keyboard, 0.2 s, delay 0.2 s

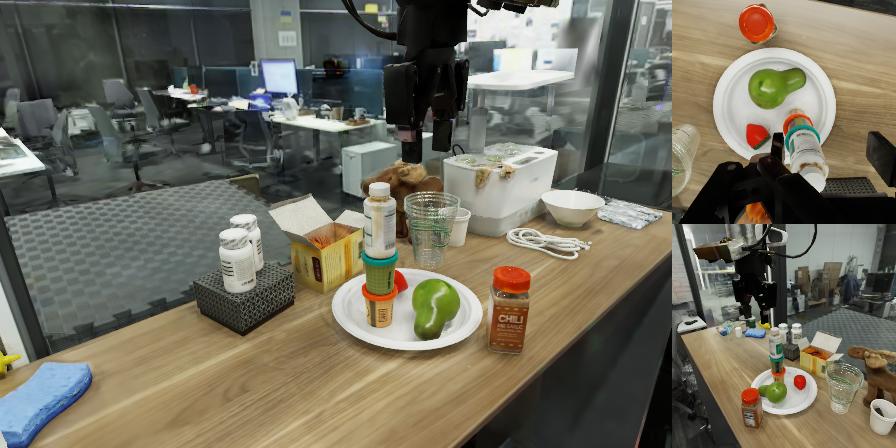R 100 114 498, 1 100 -1, -64 0 -77, 60. Camera 376, -1 37 93, 100 4 0

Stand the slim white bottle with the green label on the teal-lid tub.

> x1
